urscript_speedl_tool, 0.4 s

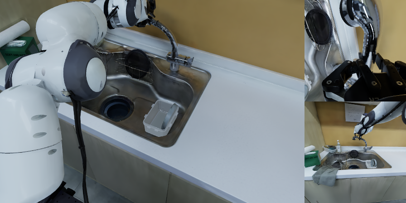R -9 525 974, 30 75 59, 51 -65 56, 35. Camera 1051, 0 74 67, 100 0 0

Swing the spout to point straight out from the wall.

speedl(in_tool([-0.001, -0.004, -0.001, 0.01, 0.01, -0.02]), a=5)
rq_move(255)
